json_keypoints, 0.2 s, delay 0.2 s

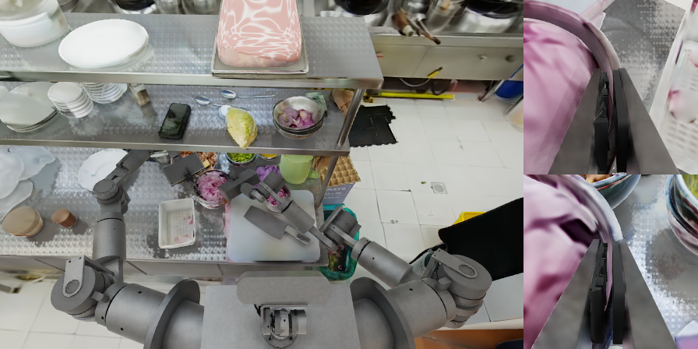R 582 187 113, 67 48 -57, 58 -82 -1, 3. L 493 319 121, -63 -44 -64, -58 82 0, 3. Camera -102 37 1184, 55 -1 -84, -1 -100 0
{"right": {"points": [501.8, 129.4, 181.6, 575.1, 196.2, 112.9, 588.4, 177.3, 112.7]}, "left": {"points": [568.7, 371.5, 198.3, 486.8, 328.2, 121.2, 500.1, 309.4, 121.1]}}

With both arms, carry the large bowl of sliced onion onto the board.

{"right": {"points": [502.5, 129.3, 192.3, 577.1, 194.2, 123.5, 588.6, 177.8, 123.5]}, "left": {"points": [568.7, 372.1, 209.1, 487.4, 327.7, 132.1, 498.9, 311.3, 132.1]}}
